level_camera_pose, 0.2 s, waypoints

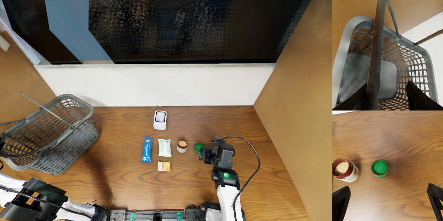R 244 712 322, 11 67 74, 99 0 -15, 97. L -691 551 278, -38 55 75, 38 -64 67, 43. Camera 916, 0 77 64, 100 0 0
R561678330511567574599500485097 L327638320462555575538436567043

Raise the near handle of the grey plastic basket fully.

R561678330511566574599500485097 L335626329452555568543447573042
